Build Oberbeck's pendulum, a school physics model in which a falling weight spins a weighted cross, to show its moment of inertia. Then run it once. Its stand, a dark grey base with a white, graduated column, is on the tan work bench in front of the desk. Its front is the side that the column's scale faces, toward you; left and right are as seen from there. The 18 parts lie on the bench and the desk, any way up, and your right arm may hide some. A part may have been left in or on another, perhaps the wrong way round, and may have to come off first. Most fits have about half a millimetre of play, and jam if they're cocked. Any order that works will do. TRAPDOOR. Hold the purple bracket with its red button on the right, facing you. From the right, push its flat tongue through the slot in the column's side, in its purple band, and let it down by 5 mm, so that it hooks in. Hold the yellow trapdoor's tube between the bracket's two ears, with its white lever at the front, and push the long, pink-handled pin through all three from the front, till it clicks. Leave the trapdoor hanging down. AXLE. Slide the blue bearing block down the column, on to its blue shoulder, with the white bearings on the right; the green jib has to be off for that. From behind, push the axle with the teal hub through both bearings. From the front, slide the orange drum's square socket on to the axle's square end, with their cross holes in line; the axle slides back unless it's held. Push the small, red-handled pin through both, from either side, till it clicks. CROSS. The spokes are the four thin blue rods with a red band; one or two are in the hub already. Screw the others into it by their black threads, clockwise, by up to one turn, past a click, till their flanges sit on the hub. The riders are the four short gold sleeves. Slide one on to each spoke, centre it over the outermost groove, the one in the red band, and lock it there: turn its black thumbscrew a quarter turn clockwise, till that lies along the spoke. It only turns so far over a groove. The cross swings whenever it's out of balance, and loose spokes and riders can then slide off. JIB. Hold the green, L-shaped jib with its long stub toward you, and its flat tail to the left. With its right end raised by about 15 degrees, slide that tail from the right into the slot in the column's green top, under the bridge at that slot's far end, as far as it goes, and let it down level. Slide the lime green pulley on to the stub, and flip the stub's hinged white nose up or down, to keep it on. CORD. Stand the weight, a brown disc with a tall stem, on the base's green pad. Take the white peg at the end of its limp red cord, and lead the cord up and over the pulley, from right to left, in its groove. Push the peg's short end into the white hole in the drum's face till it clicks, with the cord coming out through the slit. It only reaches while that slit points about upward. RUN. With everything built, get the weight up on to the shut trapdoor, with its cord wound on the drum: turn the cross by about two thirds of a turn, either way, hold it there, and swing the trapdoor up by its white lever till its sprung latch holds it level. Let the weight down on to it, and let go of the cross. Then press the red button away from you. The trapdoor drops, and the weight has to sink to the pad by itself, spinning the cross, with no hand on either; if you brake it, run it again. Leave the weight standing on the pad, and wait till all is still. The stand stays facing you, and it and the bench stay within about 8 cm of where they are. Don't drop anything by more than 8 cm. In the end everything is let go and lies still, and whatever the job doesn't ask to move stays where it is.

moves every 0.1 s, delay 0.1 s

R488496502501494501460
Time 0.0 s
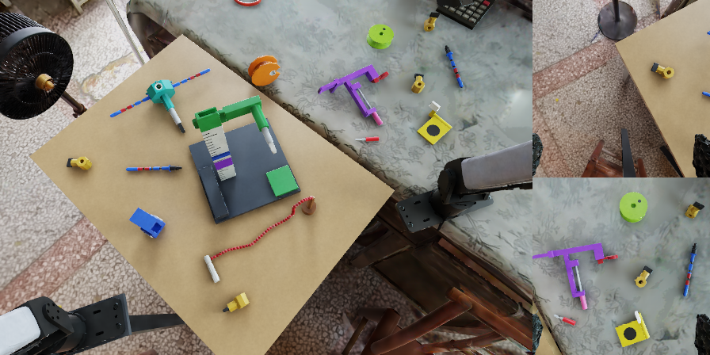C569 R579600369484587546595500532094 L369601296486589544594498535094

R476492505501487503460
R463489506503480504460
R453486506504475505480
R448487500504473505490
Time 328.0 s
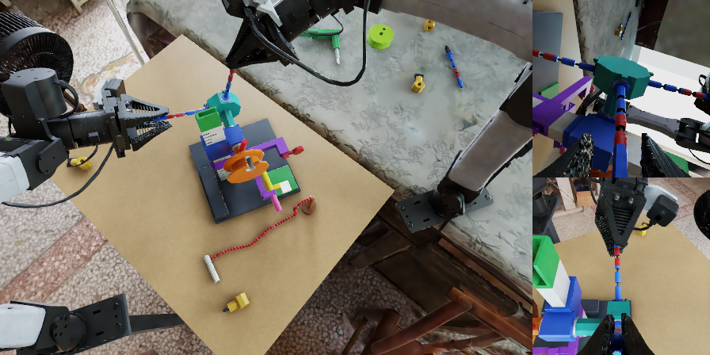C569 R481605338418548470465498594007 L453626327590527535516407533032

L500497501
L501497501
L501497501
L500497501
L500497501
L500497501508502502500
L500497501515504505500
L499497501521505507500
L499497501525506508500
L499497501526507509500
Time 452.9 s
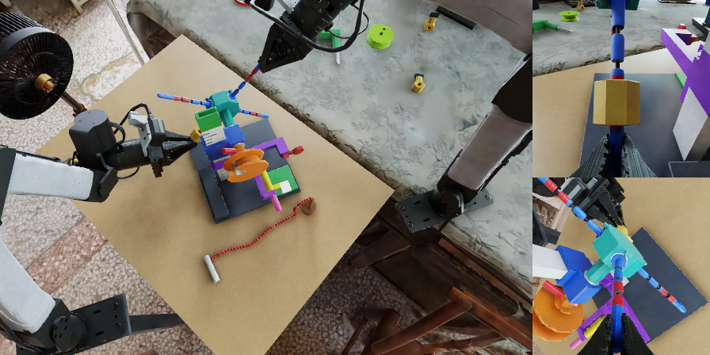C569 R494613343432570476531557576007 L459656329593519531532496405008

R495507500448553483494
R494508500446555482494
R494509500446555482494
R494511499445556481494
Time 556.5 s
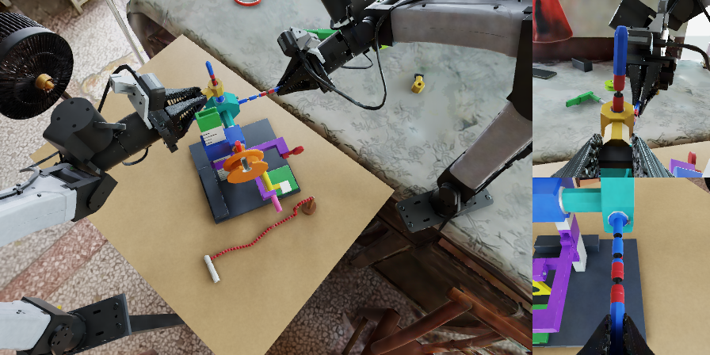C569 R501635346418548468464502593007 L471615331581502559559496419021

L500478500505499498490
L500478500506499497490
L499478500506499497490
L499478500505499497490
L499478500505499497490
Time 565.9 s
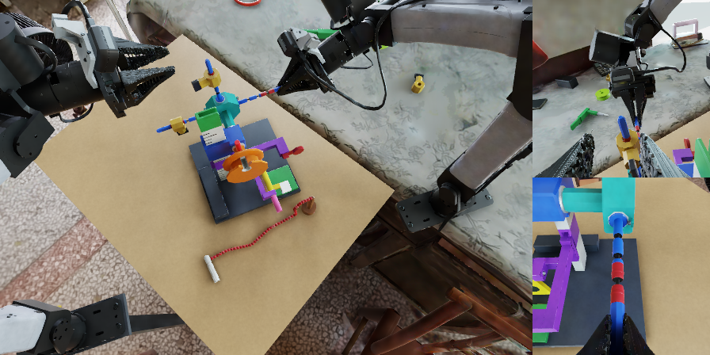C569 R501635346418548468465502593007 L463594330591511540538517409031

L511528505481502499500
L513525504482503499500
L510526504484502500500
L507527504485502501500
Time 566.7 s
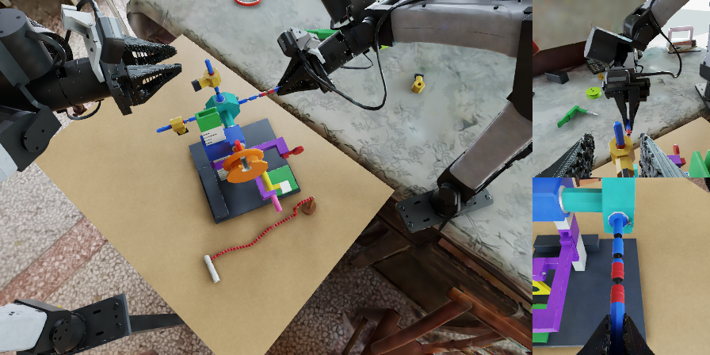C569 R501635346418548468465502593007 L466594331592511538537509408031

L504526502489501502500
L503517501492501501500
L501509499496501500500
L500504499
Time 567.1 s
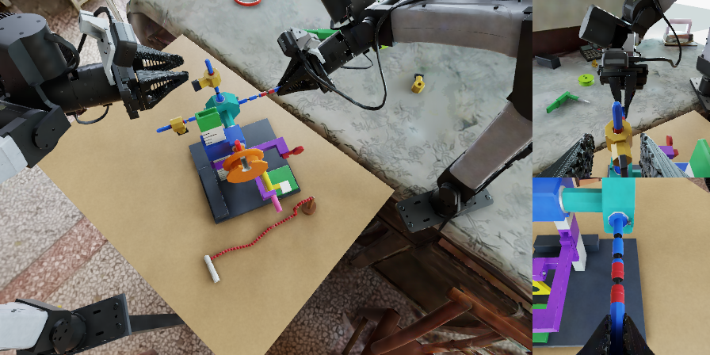C569 R501635346418548468465502593007 L467601332592516536537500407031

L500502499
L500502499
L500502499
L500502499
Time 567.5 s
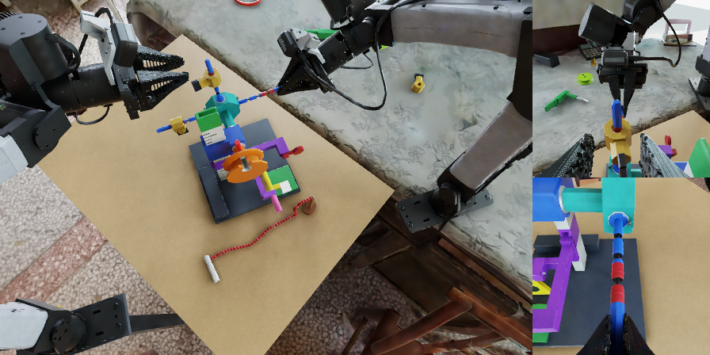C569 R501635346418548468465502593007 L467601332592516536536500407031

hold
hold
hold
hold
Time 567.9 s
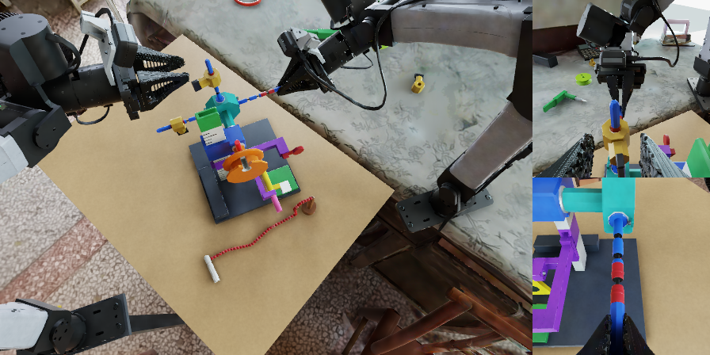C569 R501635346418548468465502593007 L467601332592516535536499407031

hold
hold
hold
hold
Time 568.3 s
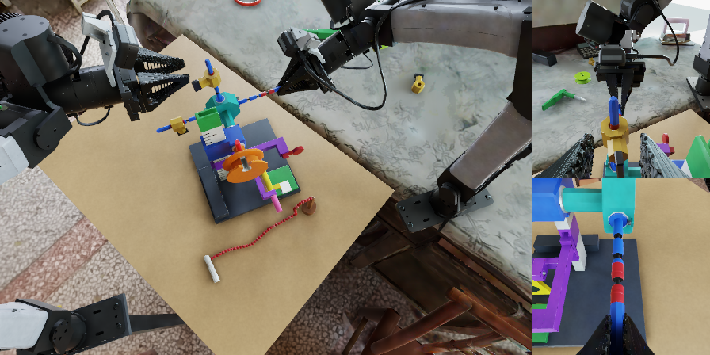C569 R501635346418548468465502593007 L467602332592517535536499407031

hold
L507498507500499499500
L512498512499498498500
L513497513499498498500
L514493512501498498500
L513486511504497499500
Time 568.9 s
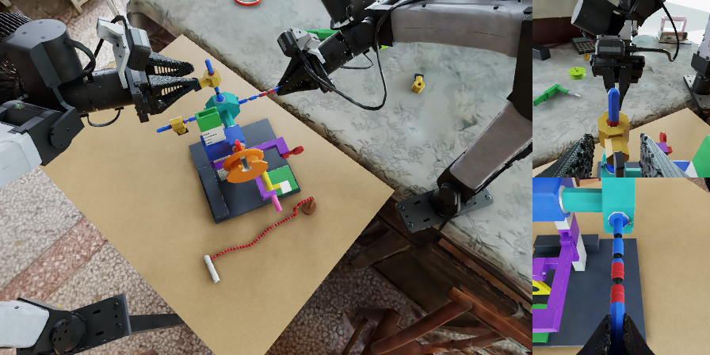C569 R501635346418548468465502593007 L470606333593518533534494406031

L513483511505497499500
L509483510505496499500
L507486511504496499500
L507487511503496499500
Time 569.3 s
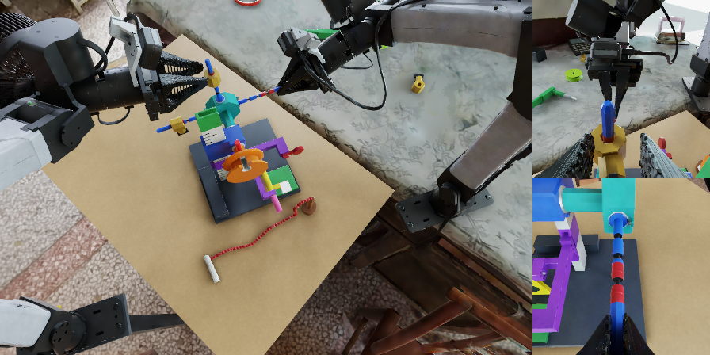C569 R501635346418548468465502593007 L473606333593517532534495406031

L509488510503497500500
L508487509503497500500
L507487509503497500500
L507489509502497500500
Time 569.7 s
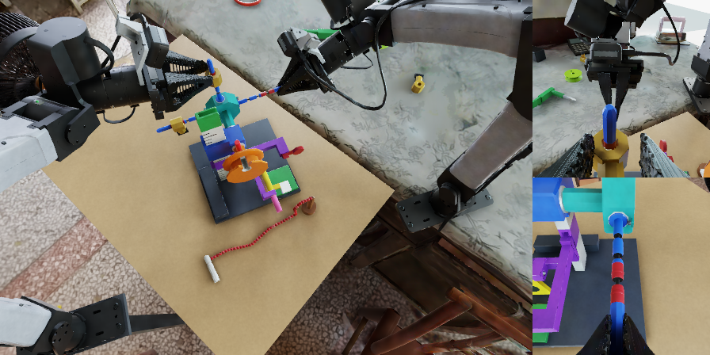C569 R501635346418548468465502593007 L475606334593518532533494406031

L506490508502497500500
L504490508502497500500
L503489507502497500500
L502488507502497499500
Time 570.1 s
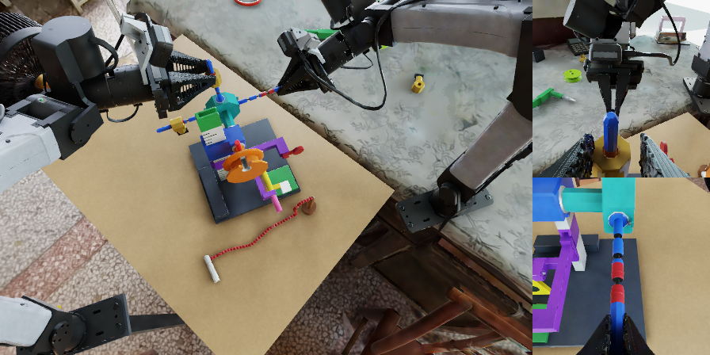C569 R501635346418548468465502593007 L476607335593518532533494406031

L502488507502497499500
L502488507503497499500
L502489506503497500500
L501493504502498500500
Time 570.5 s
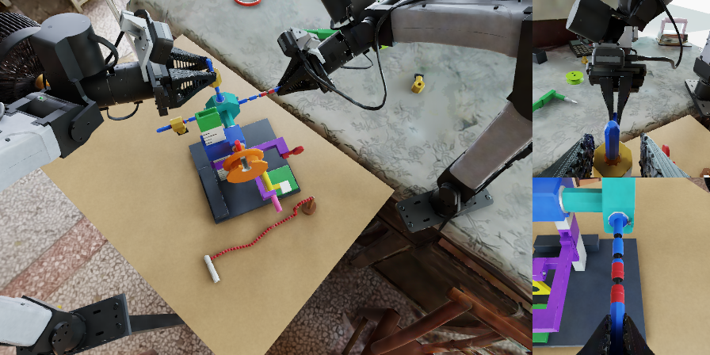C569 R501635346418548468465502593007 L477605336593517533534495406031

L500497502
hold
hold
hold
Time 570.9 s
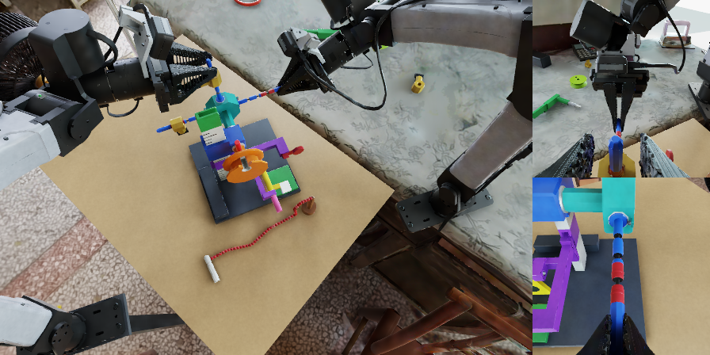C569 R501635346418548468465502593007 L477604336592516534535496407031

L500500500500500500495
L500500500500500500495
L500500499500500500495
L500500500500500500495
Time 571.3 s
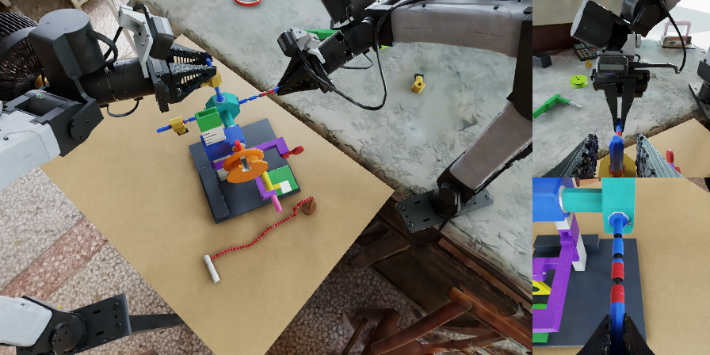C569 R501635346418548468465502593007 L477604336592516534535496407025

L500500499500500500495
L500500499500500500495
L500500500500500500495
L500500499500500500495
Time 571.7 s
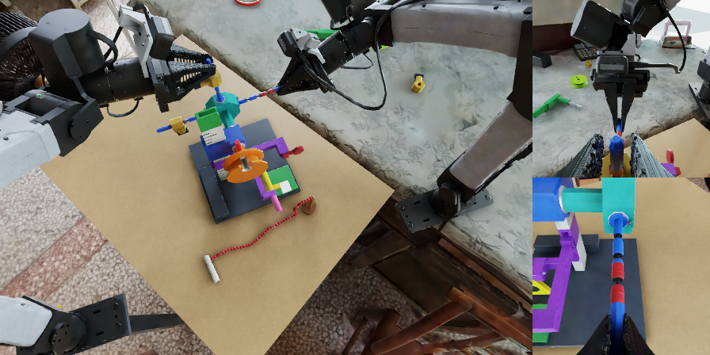C569 R501635346418548468465502593007 L477604336592516534535496407018

L500500499500500500495
L500500499500500500495
L500500500500500500495
L500500499500500500495
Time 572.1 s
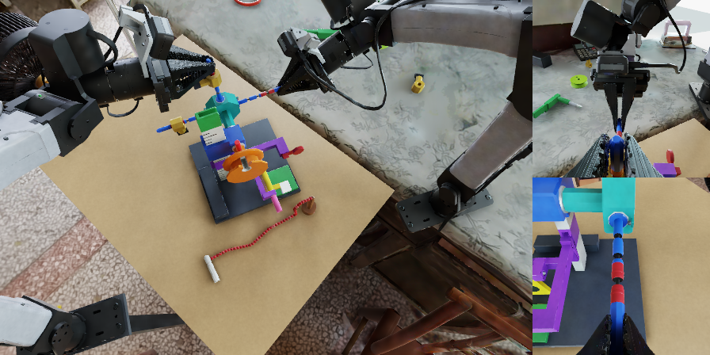C569 R501635346418548468465502593007 L477604336592516534535496407010

L500500499500500500495
L500500499500500500495
L500500500500500500495
L500500499500500500495
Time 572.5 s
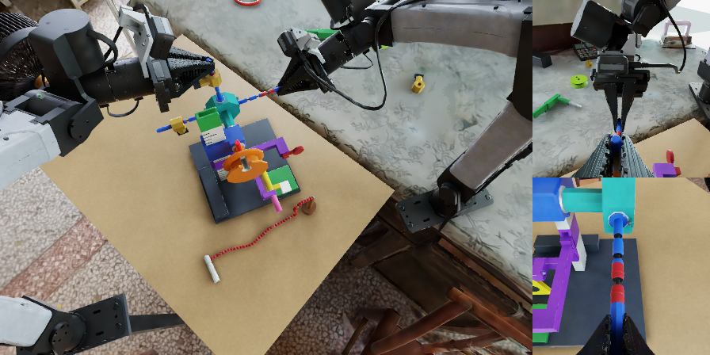C569 R501635346418548468465502593007 L477604336592516534535496407007

L500500500500500500508
hold
L500501500
L499500500
L500500500
R500500500500500500514 L500501500
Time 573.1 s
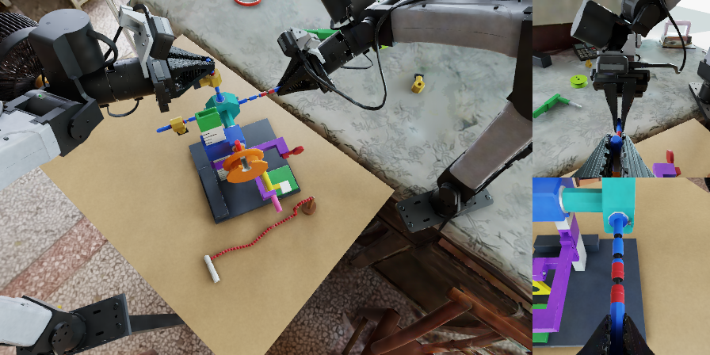C569 R501635346418548468465502593007 L477604336592516534535496407007

R500500500500500500514 L499500500
R500500500500500500508
L500500500
L500501500
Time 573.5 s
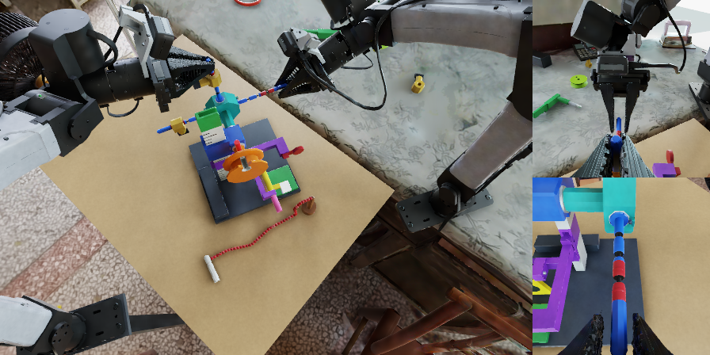C569 R501635346418548468464502593020 L477604336592516534535496407007

hold
R500495500
R500490500
R504487500
R506482502502499501500
R510478504503499502500
R512477506504499503500
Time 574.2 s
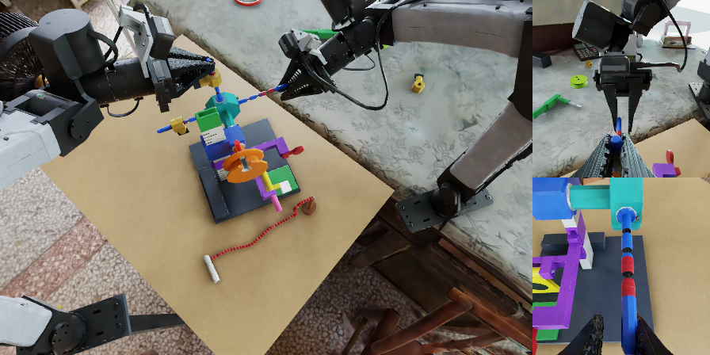C569 R503634345419549466464505593020 L477604336592516534535496407007

R515482507502499502500
R516488507501499501500
R519490512501500497523
R523491516501502495523
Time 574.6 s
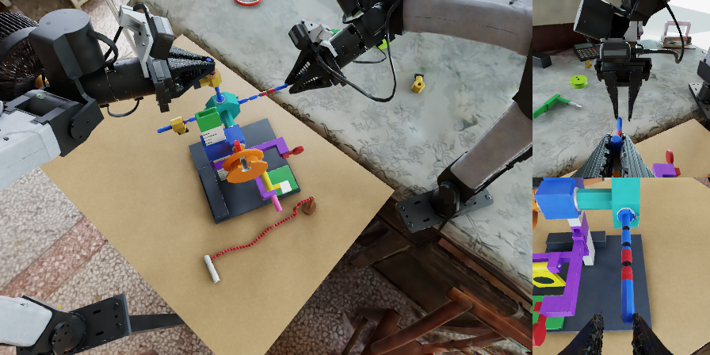C569 R508632347419549467465506593031 L477603336592516534535496407007

R526491526499507491513
R530496532497511488500
R526502529496511487500
R526509532495513484500
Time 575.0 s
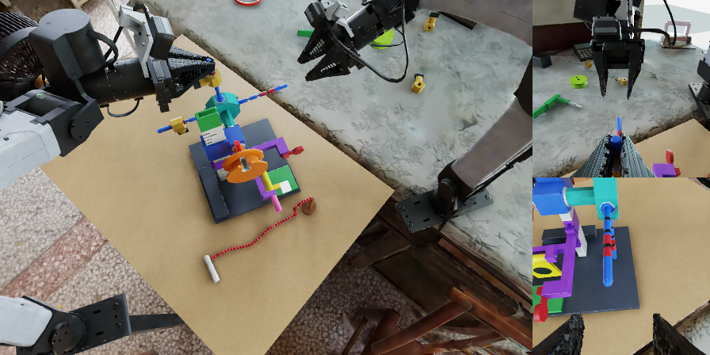C569 R516626355419552474474508596043 L477603336592516534535496407007

R526513535493515483500
R522512532494513485500
R525512534493516484500
R527512535492518483500
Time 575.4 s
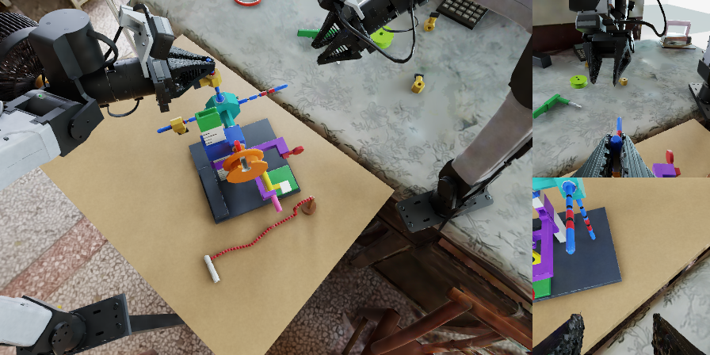C569 R521627364422559480486514598043 L477604336592516534535496407007

R522511529494515485500
R525512531493517485500
R527514532492519484500
R533515538491522483500
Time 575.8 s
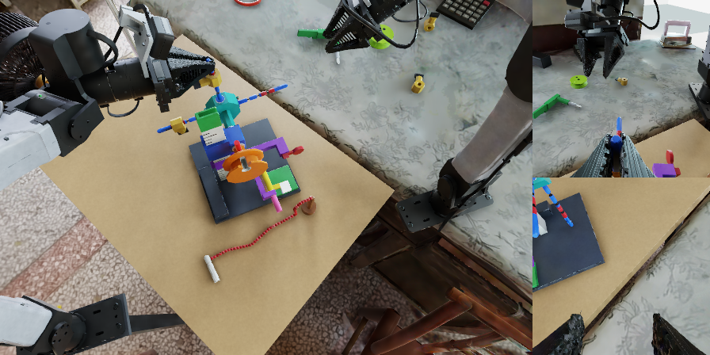C569 R526628371426566487500519598043 L477604336592516534535496407007

R537515541491524482500
R538515539490525482500
R538515538490525482500
R540515536490526482500
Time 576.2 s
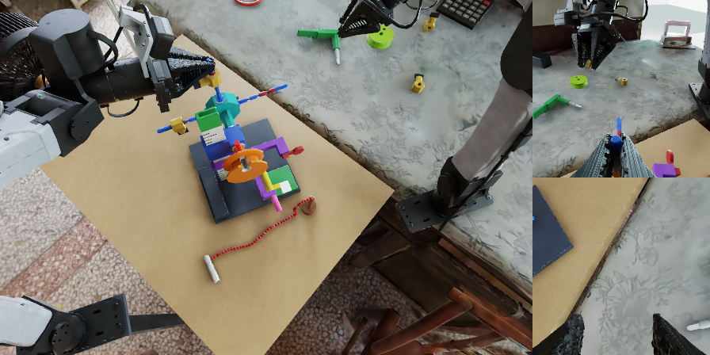C569 R536629383433575499526525593043 L477604336592516534535496407007

R541515535491526483500
R543515534491527483500
R544515534492527484500
R545515533492527484500
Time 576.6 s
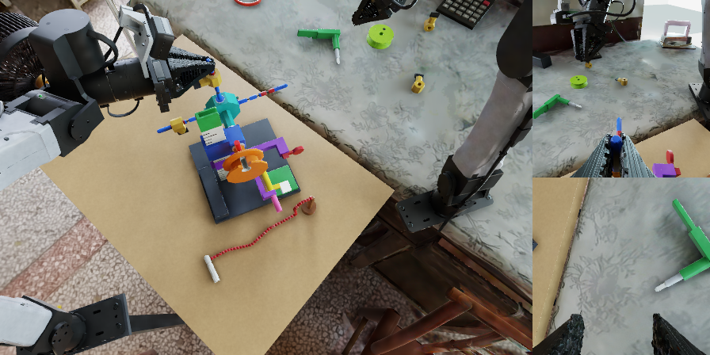C569 R547631392443582508550526582043 L477604336592516534535496407007

R546515532492527484500
R547514531493528485500
R548514529493528485500
R549514527493529485500
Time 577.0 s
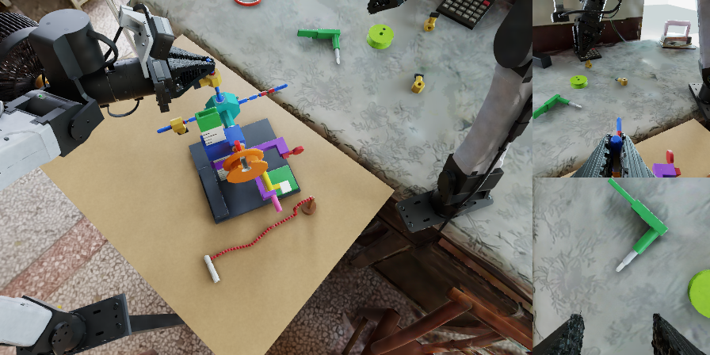C569 R558633400455588516571525566043 L477604336592516534535496407007

R550513528494529485500
R551514526495528485500 L485504495497500507500
R552514525495528486500 L471507490495500514500
R541512519496522488500 L473507488494500514500
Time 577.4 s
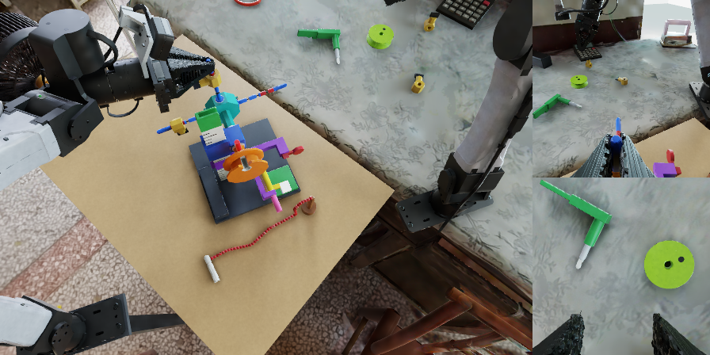C569 R569634407467592521587520546043 L476604336592519535536498407008

R542512519497522488500 L467513486495500511508
R544511520498523488500 L463518484496501507500
R539510519498520489500 L469517486497501504500
R544510522499522489500 L469523485497501503500
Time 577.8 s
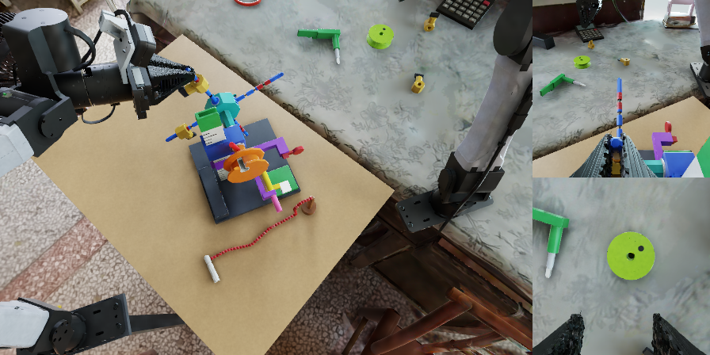C569 R578635411477594525594516529043 L466607332590527535537497407008

R547511524500523488500 L470528486498501503500
R540510520501520489500 L476525488498501503500
R543513518500521489500 L478530489498502502500
R545515519500521490500 L480534489
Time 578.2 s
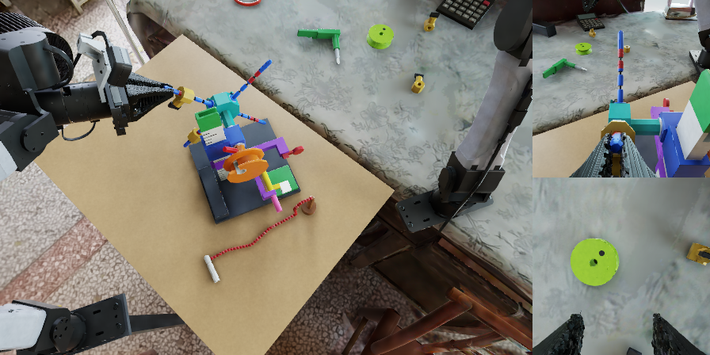C569 R586637414485595526598512513043 L458612329590528535537497407008

R540514519500518491500 L484531491
R543519520500519490500 L488535492
R542520519501519490500 L491532494
R540519518501518490500 L492531495
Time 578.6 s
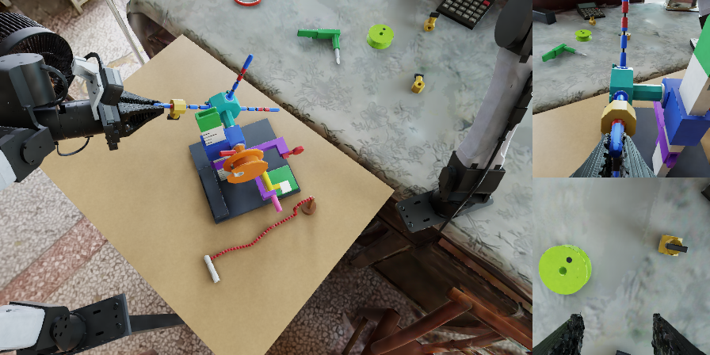C569 R594641416492596525600509498043 L451623326589529535538495408008

R535521518502515491500 L496527497
R529523517501511492500 L500520500502503500500
R525524516501509492500 L502513501504503499500
R522526513500508492500 L503508501504503499500
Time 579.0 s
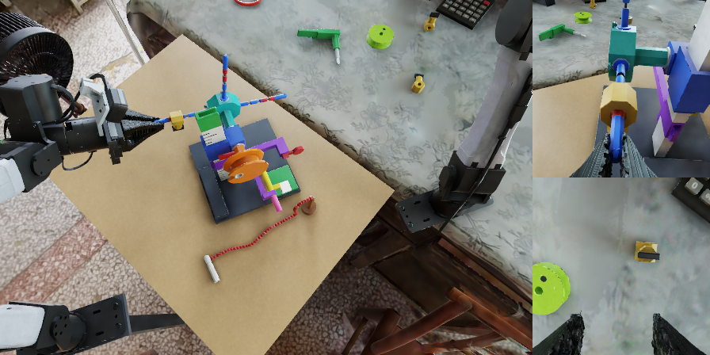C569 R599644419496596526599507489043 L449632325588532535539493408008

R522525511500507493500 L504504501505503499500
R522524510500507493500 L504502502504503499500
R522523510500507493500 L503502502504503498500
R521523509499506493500 L503503502504503498500
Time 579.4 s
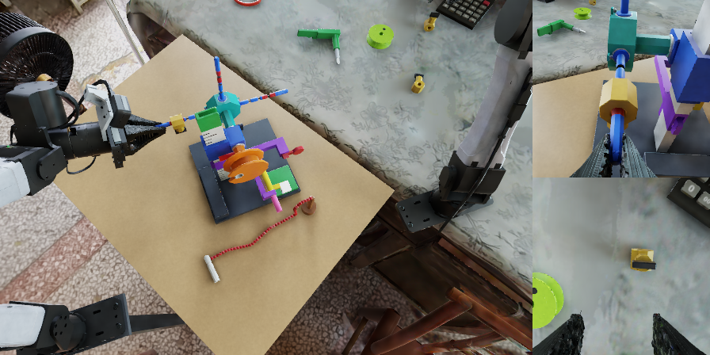C569 R601647420497596527599506487043 L449635325588532535539494408008

R520524508499506493500 L503504502504503498500
R520522507499506493500 L503500502504503498500
R519519506499506493500 L503497502504503498500
R519517506499505493500 L503494502504503498500
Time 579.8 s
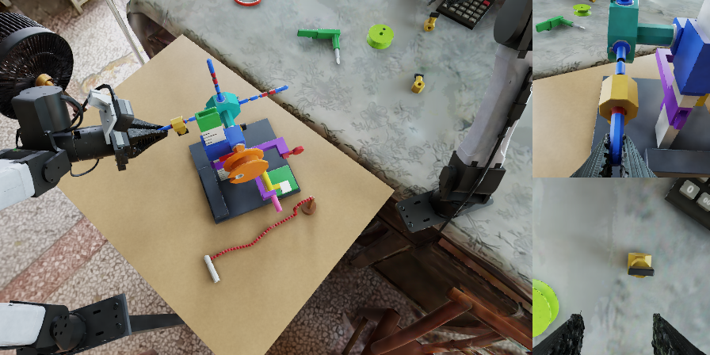C569 R601649421498596527599506486043 L449637325588532535539494408008

R518516506499505493500 L503494502504503498500
R518516505498505493500 L503494502504503498500
R518516505498505493500 L503494502504503498500
R516513504499504494500 L503494501503503498500
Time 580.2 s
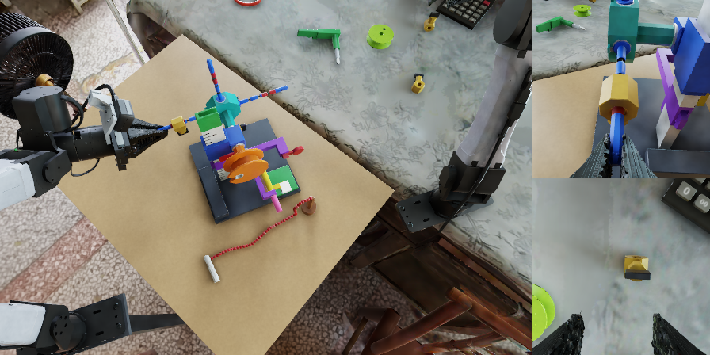C569 R602651421499596526599505485043 L449637325588532535539494408008

R512505504500503495500 L503493501503502499500
R507498503502502497500 L503493500503502499500
R502497502 L503493500502502499500
R500498501 L503493500502502499500
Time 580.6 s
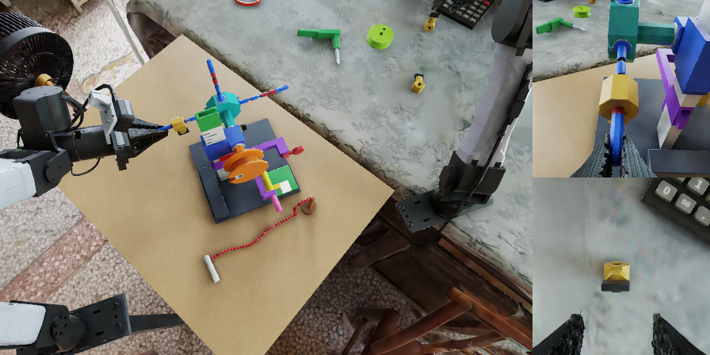C569 R606654423505596526598500481043 L449637325588531535538495408008

R499498499 L503494500
R498499499 L503494500
R498499499 L502494500
R498499499 L502494500
R498499499 L502494500
R499499499 L502494500
R499498499 L502494501
R499498500 L502494500
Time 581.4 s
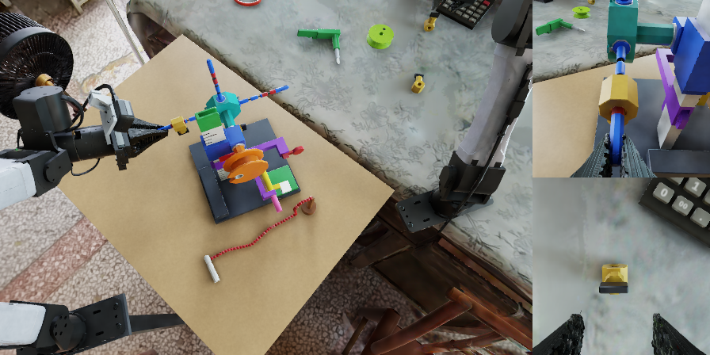C569 R606654423505596526598500481043 L449637325589531535538495408008

R499497500 L502494500
R499498500 L502494500
R499497500 L502494500
R499498500 L502494500
R499498500 L502494500
R499498500 L502494500
R499498500 L502494500
R499504506501498500500 L502494500
R499510511502497500500 L502494500
R499511511502497500500 L502494501
R499517510 L502494500
R499522507 L502494500
R499526505498498500500 L502494500
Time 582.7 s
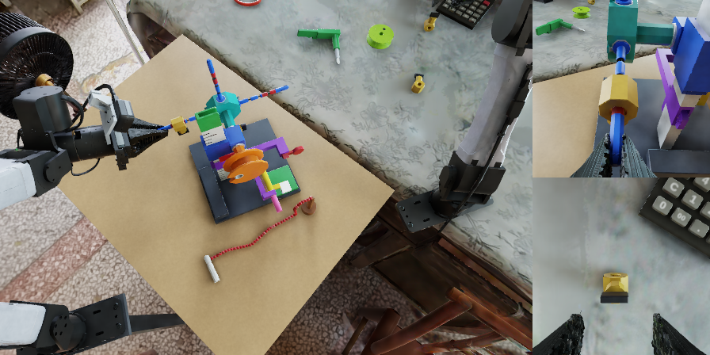C569 R606654425506595530598500481043 L449637325589531535538495408008

R499525503497498500500 L502494500
R499525503497498501500 L502494501
R499526502496498501500 L502494500
R499527502496498501500 L502494500
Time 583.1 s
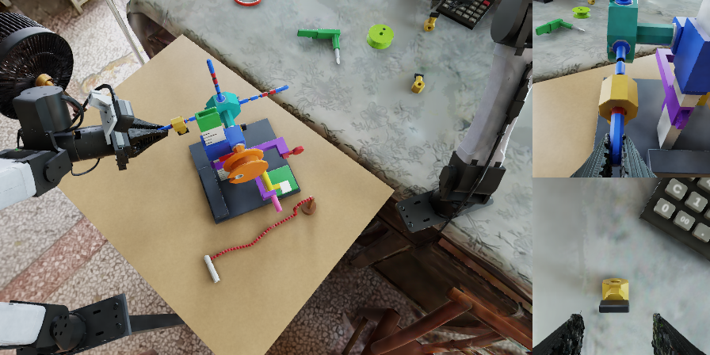C569 R606656425506595530598500481043 L449637325589531535538495408008

R498525501496498501500 L502494501
R498524501497498501500 L502494500
R498524501497498500500 L502494501
R499522501497498500500 L502494501
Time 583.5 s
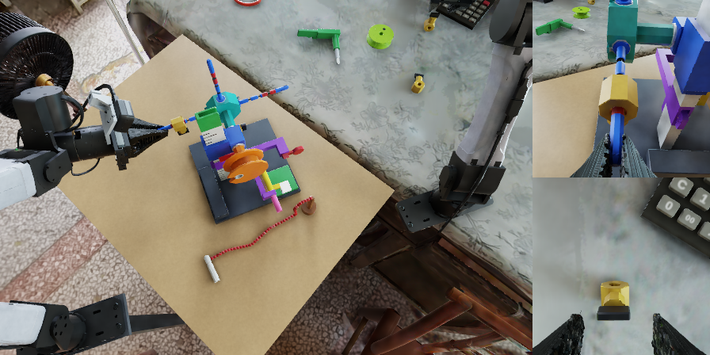C569 R606659425506596528598500481043 L449637325589531535538495408008

R499520502497498501500 L502494501
R499519501497498501500 L502494501
R498518501497498501500 L502494500
R498517501497498500500 L502494501
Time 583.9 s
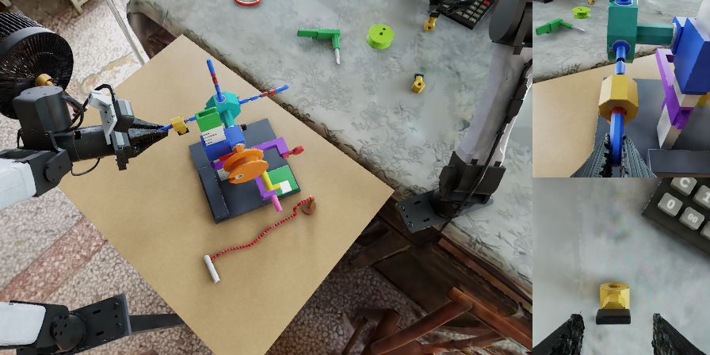C569 R606660426506596528598500481043 L449637325589531535538495408008

R498517501497498500500 L502494500
R499515501497498500500 L502494501
R500508501 L502494500
R500500502 L502494501
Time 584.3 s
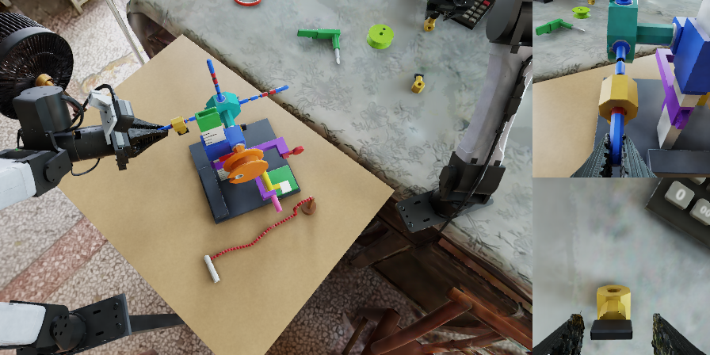C569 R606665425505597525598499482043 L449637325589531535538495408008

R499495503 L502494500
R499495503 L502494500
R500495503 L502494500
R500495503 L502494501
